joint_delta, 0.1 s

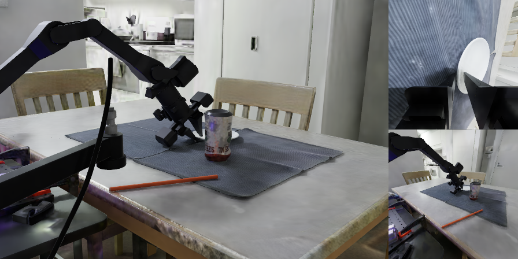R joints -10 141 107 -17 0 -90, 600 -109 19, 61 -10 -79, 78 -15 61, 17. Camera -193 -878 318, 69 68 -25, 70 -71 1

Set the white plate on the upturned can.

R500500500499500500492
